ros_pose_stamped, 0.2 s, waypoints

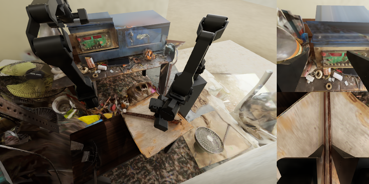R -166 12 36, 15 40 -91, 85 -51 -8, 12. L 354 308 357, 76 -1 -64, 0 -100 1, 86. Camera -417 186 592, 62 -20 -76, -32 -95 -1
right_pose: {position: {x: -0.1656, y: 0.0123, z: 0.0362}, orientation: {x: -0.854, y: -0.473, z: -0.167, w: 0.139}}
right_gripper: {position: 0.0116}
left_pose: {position: {x: 0.3537, y: 0.3077, z: 0.3568}, orientation: {x: 0.907, y: 0.000, z: 0.422, w: 0.006}}
left_gripper: {position: 0.0859}

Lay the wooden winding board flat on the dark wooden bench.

right_pose: {position: {x: -0.1656, y: 0.0124, z: 0.0320}, orientation: {x: -0.854, y: -0.473, z: -0.165, w: 0.139}}
right_gripper: {position: 0.0000}
left_pose: {position: {x: 0.3538, y: 0.3077, z: 0.3571}, orientation: {x: 0.907, y: 0.001, z: 0.422, w: 0.006}}
left_gripper: {position: 0.0860}
